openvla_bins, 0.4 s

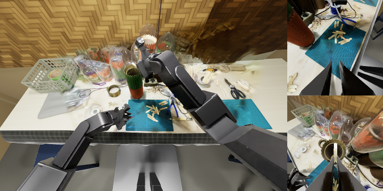R -23 -142 453, -54 -16 82, 72 -60 35, 8. L -78 120 533, 62 3 78, 52 73 -44, 20. Base. Camera 614, 0 -51 -86

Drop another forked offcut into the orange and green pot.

121 126 133 128 128 126 0 128 128 128 128 128 128 53 128 128 128
